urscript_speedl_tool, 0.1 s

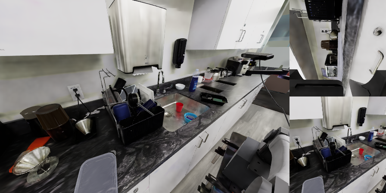R -83 454 28, -69 0 73, 1 100 1, 61. Camera 620, -1 47 88, 100 1 0

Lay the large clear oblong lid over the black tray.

speedl(in_tool([-0.005, -0.005, 0.056, 0.00, 0.00, 0.00]), a=5)
rq_move(41)
